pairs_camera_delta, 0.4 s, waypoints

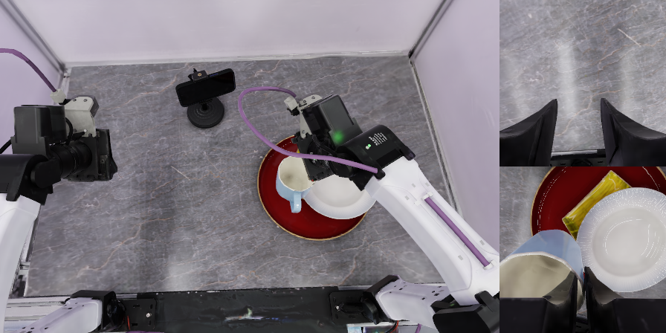R 131 1 706, -19 -6 98, 92 -37 15, 7. L -316 -1 694, 2 -19 98, 100 2 -2, 45. Camera 848, -1 -39 -92

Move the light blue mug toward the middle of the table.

R: position x=-162 y=-18 z=+39 rotation rx=-1.4 ry=-7.4 rz=-21.8 grip=-7 | L: position x=+0 y=+0 z=+0 grip=+1
